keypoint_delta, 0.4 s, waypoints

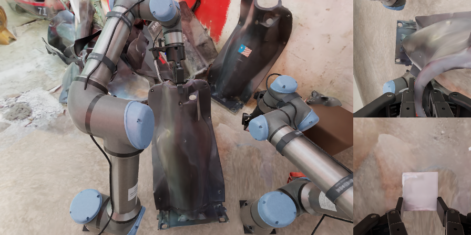R 374 785 480, -5 100 2, 97 5 -23, 49. L 28 578 528, 14 68 -72, -11 73 68, 17. Camera 980, 2 82 57, 100 -3 0

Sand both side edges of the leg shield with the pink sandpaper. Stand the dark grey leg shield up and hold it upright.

R480484506502499493482501508 L489469492505497500503524521
